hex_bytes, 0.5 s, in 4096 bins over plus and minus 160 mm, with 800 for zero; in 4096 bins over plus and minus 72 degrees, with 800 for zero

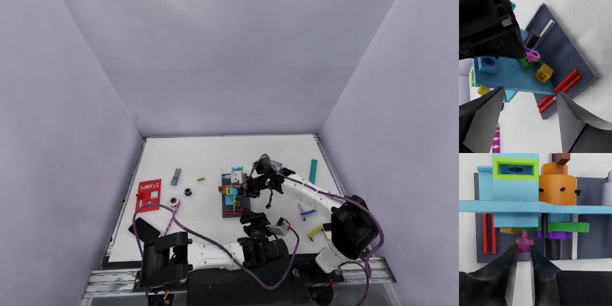R 60 759 360, -70 71 5, -3 -10 99, 15. L 85 739 258, 12 30 95, 53 78 -32, 60. Camera 878, 0 79 62, 100 0 0

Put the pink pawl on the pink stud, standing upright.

85C7F78547FB80D7F8FFF8008008008008008005E3
